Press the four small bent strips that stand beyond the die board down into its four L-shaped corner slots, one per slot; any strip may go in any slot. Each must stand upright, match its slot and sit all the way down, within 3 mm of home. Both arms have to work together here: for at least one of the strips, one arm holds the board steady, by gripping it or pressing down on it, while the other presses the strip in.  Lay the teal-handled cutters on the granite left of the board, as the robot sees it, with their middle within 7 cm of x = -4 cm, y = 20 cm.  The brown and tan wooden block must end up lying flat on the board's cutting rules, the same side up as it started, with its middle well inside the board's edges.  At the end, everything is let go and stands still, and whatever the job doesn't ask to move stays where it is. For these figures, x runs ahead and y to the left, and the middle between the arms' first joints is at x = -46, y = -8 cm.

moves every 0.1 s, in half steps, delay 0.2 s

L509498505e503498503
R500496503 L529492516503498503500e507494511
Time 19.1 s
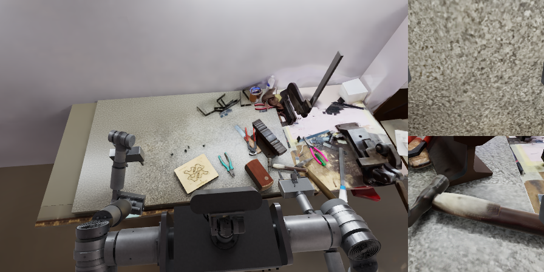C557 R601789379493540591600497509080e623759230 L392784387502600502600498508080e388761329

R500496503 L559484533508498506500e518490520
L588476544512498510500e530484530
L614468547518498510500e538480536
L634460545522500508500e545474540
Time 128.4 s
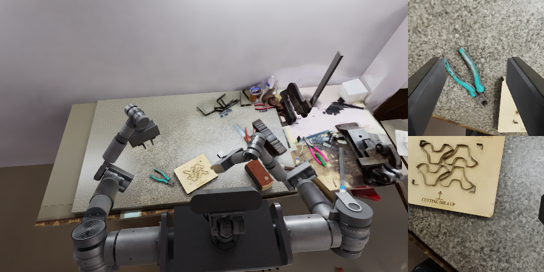C557 R510768381460587528576515563080e595757349 L414760404501600501585499552036e377731352

R552512512498506496500e545498496
R513504503
hold
hold
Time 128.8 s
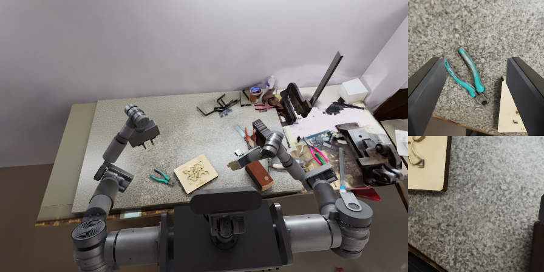C557 R528773384464589528581515557080e614757349 L414760404501600501585499552036e377731352

hold
R516508500e518502494
R557530500496506499500e563504480
R606554497491512495500e613500461
R641566489491514492500e642494441
R651566477491514492500e648486427
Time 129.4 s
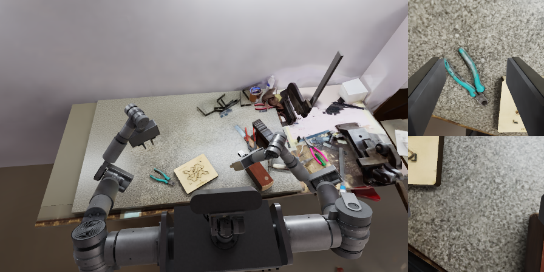C557 R532775384464589527581516556080e619757347 L414760404501600501585499552036e377731352

R637556473491514492500e628478429
R592536480492510494500e581480452
R542514493497504495500e532490480
R511502499
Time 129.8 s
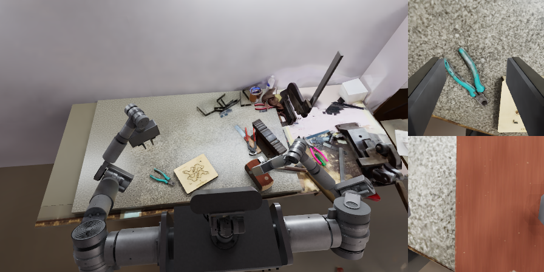C557 R561788379470592524587516547080e647754334 L414760404501600501585499552036e377731352

hold
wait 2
R505504504500498500500
R511508509502496501500
R509510505
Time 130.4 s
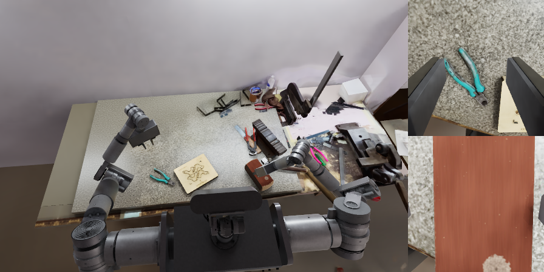C557 R564789379471593523587515546080e651753332 L414760404501600501585499552036e377731352

R506512499
R501512498
R500512500
R495510496
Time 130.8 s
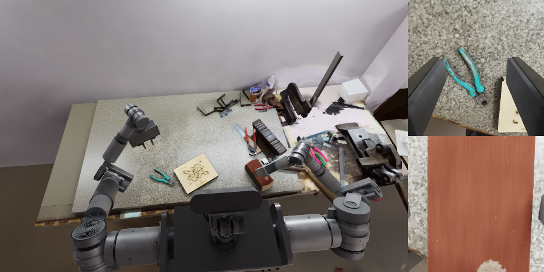C557 R565790379470593523586516548080e652753330 L414760404501600501585499552036e377731352

R491508492
R493506496501500496500
R496506499505500491500
R496506499506500489500
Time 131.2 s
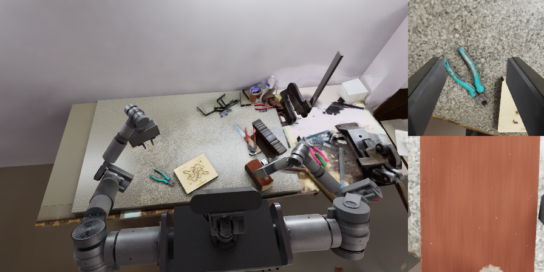C557 R565793379471593523587515547080e652754330 L414760404501600501585499552036e377731352

R496506499506498489500e474512510
R496510499505498491500e480514502
R494514498
R498508499
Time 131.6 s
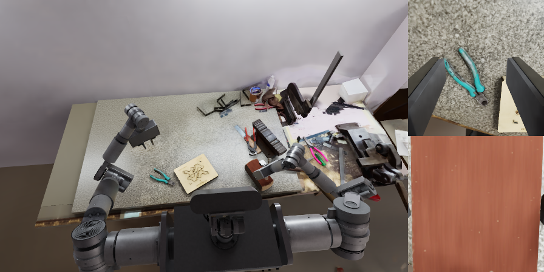C557 R565794379478594527588507548080e648755332 L414760404501600501585499552036e377731352

R501510498503500497500
R500512500
R498510499500500497500
R500510500501500496500
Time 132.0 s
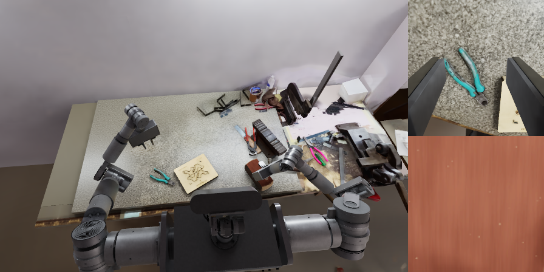C557 R564797379481594529588503548080e647757331 L414760404501600501585499552036e377731352

R497510500
R498510499
R501508498501500498500
R501504498501500498460e491508495
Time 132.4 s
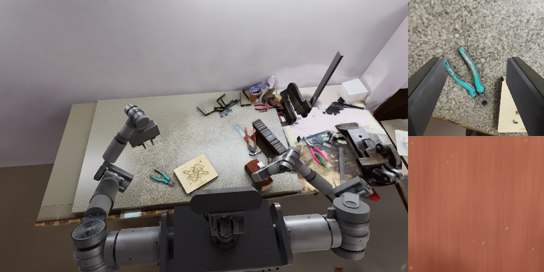C557 R564798379483594529588501548080e646757331 L414760404501600501585499552036e377731352

R498500499500500500460e493508496
R497500497500500500460
R500500500500500500460
R500500500500500500460
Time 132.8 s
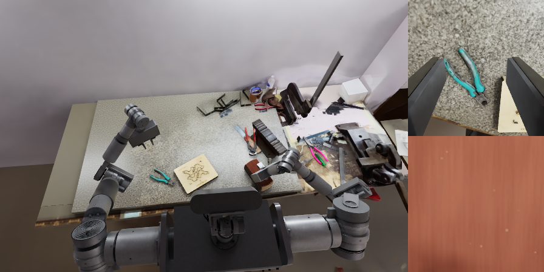C557 R564799379483594530588500548077e645758330 L414760404501600501585499552036e377731352

R500492500
R500484500
R500482500
R499480502
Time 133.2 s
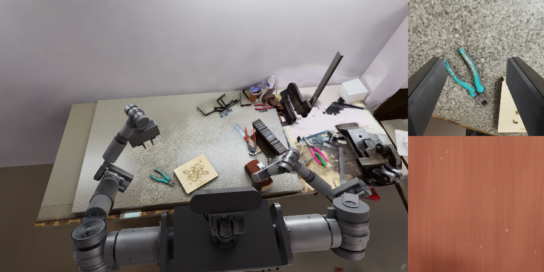C557 R564799378484594530588500548077e645758330 L414760404501600501585499552036e377731352

R499488502
R497494503
R499498502
hold
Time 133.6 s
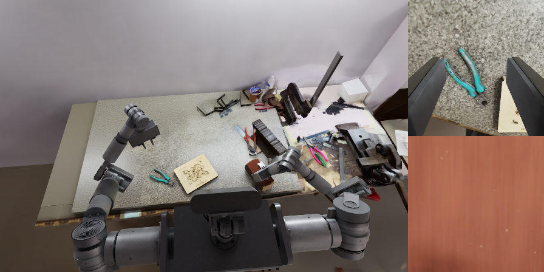C557 R565797378484594529588499548077e645758332 L414760404501600501585499552036e377731352

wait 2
R500490500
R502480501
R471466504500484500490
R444458505500468500490
R431456508502464501490
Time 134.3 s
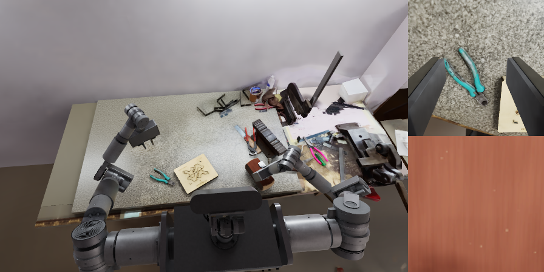C557 R564794378484594529587500550077e643757334 L414760404501600501585499552036e377731352

R431456508502466501490
R431456508500466500490
R431454508500464500490
R459472505502480501490e458496523
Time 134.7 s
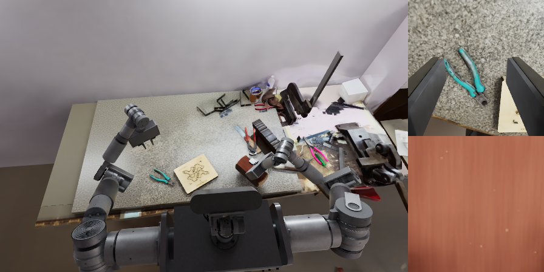C557 R550785378477594523571500571077e634754345 L414760404501600501585499552036e377731352

R487490503e480508499
R497500497
hold
hold
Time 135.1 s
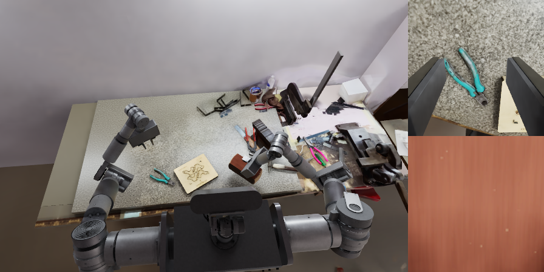C557 R543780379473594520562500579077e627752350 L414760404501600501585499552036e377731352

hold
R488500505e489502504
R458502517500496503490e462506508
R416506529499492507490e430510512
R381510534496490507490e398510517
R354514530498488506490e372508514
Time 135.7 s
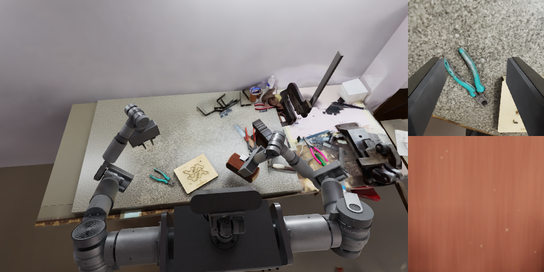C557 R537781382472594520560501580077e621753351 L414760404501600501585499552036e377731352

R337520521499486504490e357504507
R333526505497482500490e350498496
R337528490500480497490e352490487
R351528476501480496490e364486479
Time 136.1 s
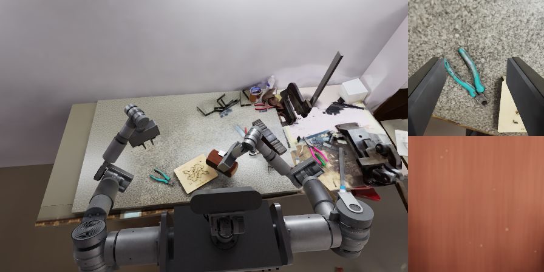C557 R508785390467593517553503585077e597754352 L414760404501600501585499552036e377731352

R375526467499482494490e384484474
R406520466499484494490e413486477
R444510474501490496490e449490484
R476502488e479496493
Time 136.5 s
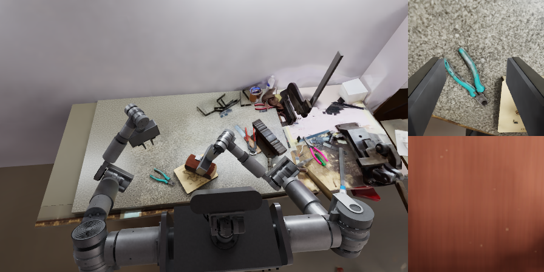C557 R480791387469594513541501591077e572752349 L414760404501600501585499552036e377731352

R494500498
hold
hold
hold
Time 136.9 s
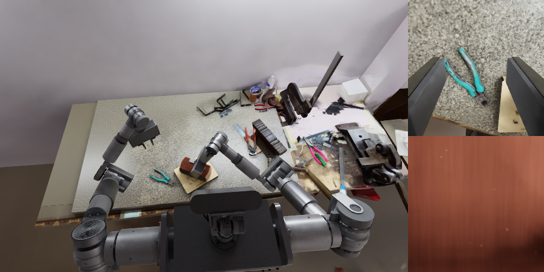C557 R475792384470594513538500592077e566751347 L414760404501600501585499552036e377731352

hold
R500502500
R500504500
hold
R501504498
R501506498
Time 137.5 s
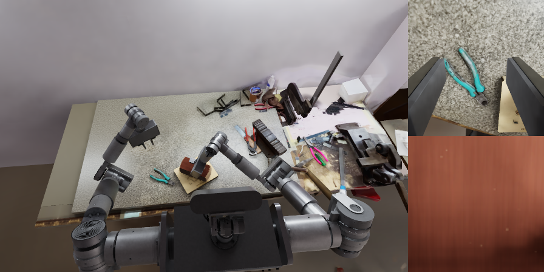C557 R475792384470594513538500592077e566751347 L414760404501600501585499552036e377731352

R500504500
R500504500
R500506500
R500504500
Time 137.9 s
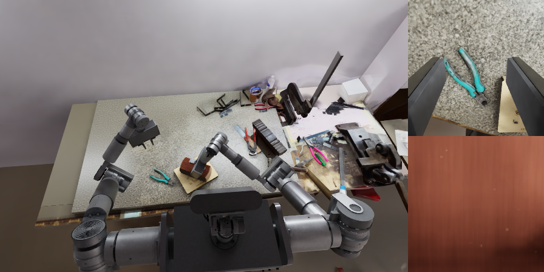C557 R475793384470594513538500592077e566751347 L414760404501600501585499552036e377731352

R501504498
R500506500
R500504500
R501506498
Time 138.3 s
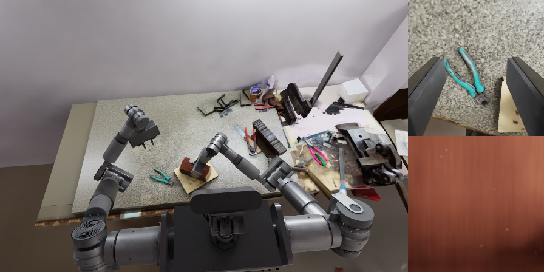C557 R475793384469594513538500592077e566751347 L414760404501600501585499552036e377731352

R500506500
R500500500
R500500500
hold
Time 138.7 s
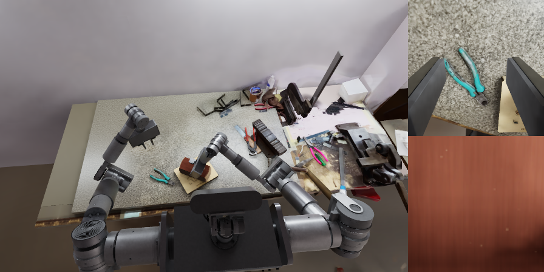C557 R474793385469594513538500592077e566752347 L414760404501600501585499552036e377731352

hold
R500502500500500500514
hold
hold
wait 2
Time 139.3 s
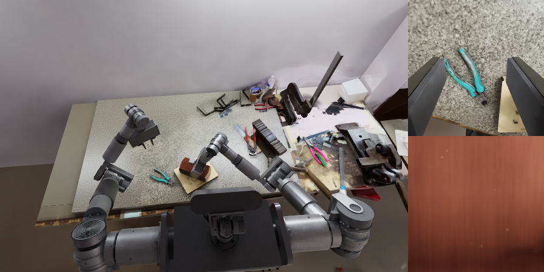C557 R474793385469594513538500592083e566751347 L414760404501600501585499552036e377731352

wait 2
R500480500
R500460500
R499452502
R499450502
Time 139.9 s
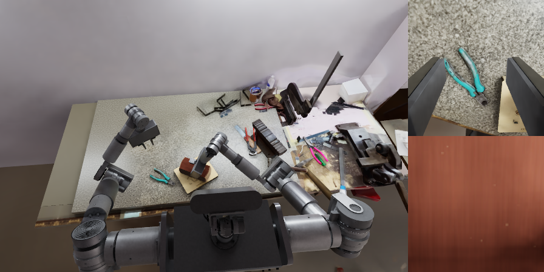C557 R475792384469594513538499593082e566751347 L414760404501600501585499552036e377731352

R516440490
R535432480
R541428479
R543430479
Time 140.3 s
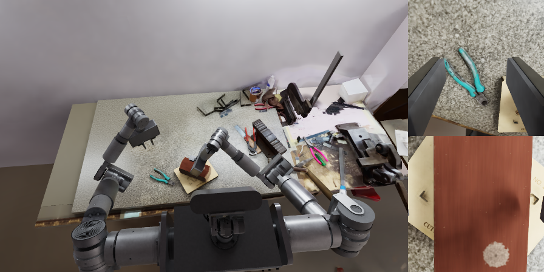C557 R476780382469594513537500593082e565747350 L414760404501600501585499552036e377731352

R523460488
R504490498
R502498501
hold
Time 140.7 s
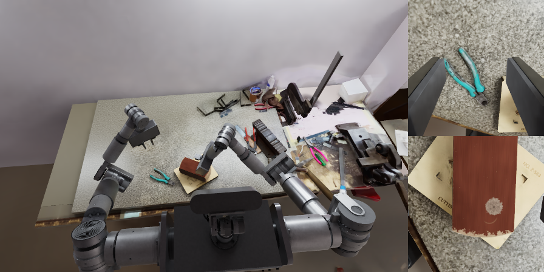C557 R483769378469594513537499593082e567746353 L414760404501600501585499552036e377731352

hold
hold
hold
hold
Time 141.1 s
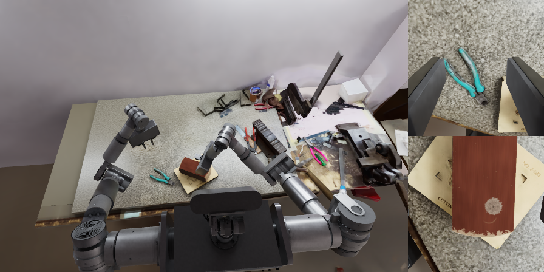C557 R483769378469594513537499593082e567746353 L414760404501600501585499552036e377731352

hold
hold
hold
hold
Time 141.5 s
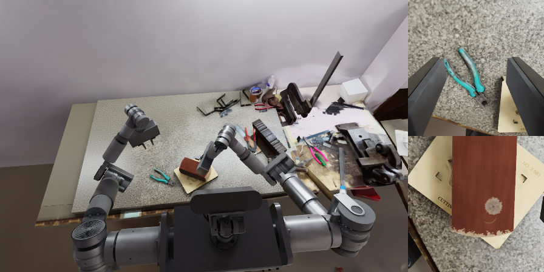C557 R483769378469594513537499593082e567746353 L414760404501600501585499552036e377731352

hold
hold
hold
hold
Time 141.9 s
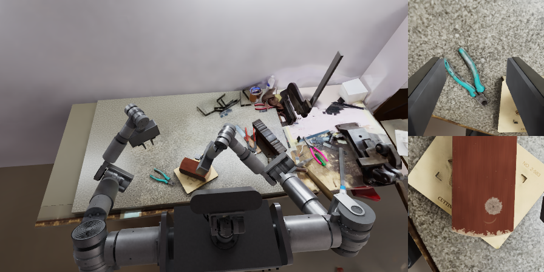C557 R483769378469594513537499593082e567746353 L414760404501600501585499552036e377731352

done
